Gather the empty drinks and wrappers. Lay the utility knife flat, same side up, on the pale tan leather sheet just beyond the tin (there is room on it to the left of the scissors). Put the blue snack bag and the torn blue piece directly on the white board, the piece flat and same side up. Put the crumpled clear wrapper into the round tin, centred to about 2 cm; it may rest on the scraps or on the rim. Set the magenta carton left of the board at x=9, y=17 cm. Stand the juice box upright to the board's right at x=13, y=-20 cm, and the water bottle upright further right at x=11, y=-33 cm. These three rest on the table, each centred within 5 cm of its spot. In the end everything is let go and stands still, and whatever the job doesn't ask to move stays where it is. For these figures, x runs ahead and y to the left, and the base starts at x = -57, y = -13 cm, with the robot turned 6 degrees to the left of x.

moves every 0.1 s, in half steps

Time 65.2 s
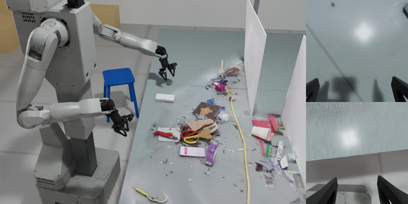C535 R463816624549587489478500403050e332765604 L537814787533588467432499427089e415736811 E500538

B515513494
B516513494
B516513493
B516513493
B516513494
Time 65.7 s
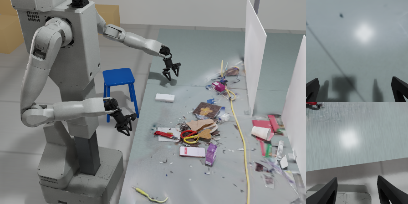C535 R468816625548587488476500403050e336765607 L545814786533588467430499428089e423736813 E500538

B515513494
B515513494
B515513494
B515513494
B516513494
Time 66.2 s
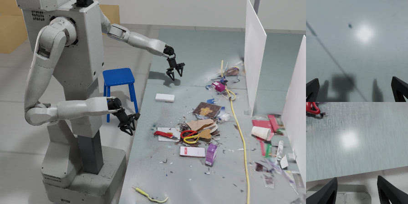C535 R473816626548587487474500403050e340765610 L552814786532588466429499429089e431736815 E500538

B516513494
B516513493
B515513493
B515513494
B515513494
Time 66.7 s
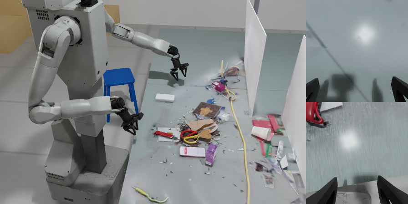C535 R477816627548587486473500404050e345765613 L560814786531588465428499431089e439736817 E500538

B515513494
B516513494
B516513493
B516513494
B515513494
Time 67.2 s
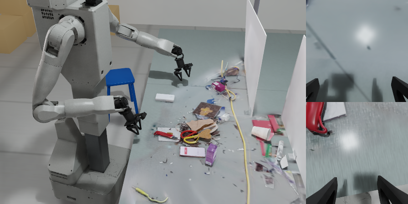C535 R482816628548587485471500404050e349765616 L567814785531588465427499432089e447736818 E500538

B515513494
B515512494
B515512493
B516512493
B516513494
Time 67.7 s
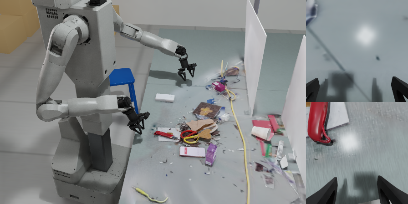C535 R487816628547587485469500405050e354765619 L574814784530588464426499433089e455736819 E500538

B516513494
B515513494
B515513494
B515513494
B515513494
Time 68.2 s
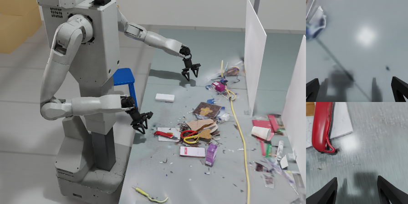C535 R491816629547587484468500405050e358765622 L581814784530588464425499434089e462736820 E500538

B515513493
B515513493
B516513494
B516513494
B516513494
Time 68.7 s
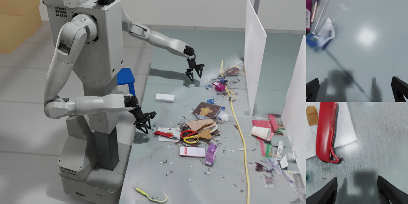C535 R496816630547587483466500406050e363765625 L589814783529588463423499436089e470736822 E500538

B515513494
B515513493
B515513494
B515513494
B515513494
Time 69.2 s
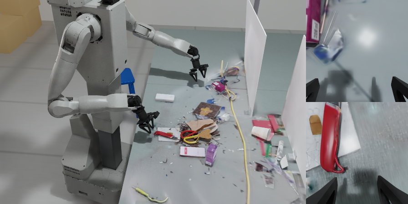C535 R501816630547587482465500406050e368765628 L596814782529588463422499437089e478736822 E500538

B515513494
B516513493
B516513494
B516513494
B515513494
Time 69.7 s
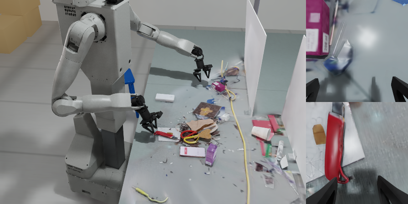C535 R506816631546587481463500407050e373765631 L603814780528588462421499438089e486736823 E500538

B515513494
B515513493
B515513493
B515513494
B515513494
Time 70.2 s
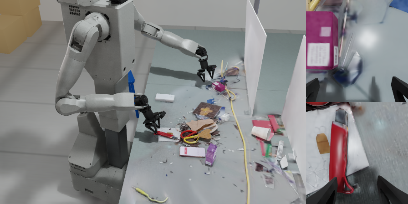C535 R510816631546587481462500408050e377765633 L611814779527588462420499440089e494736824 E500538

B515513494
B516513494
B516513494
B516513493
B515513493
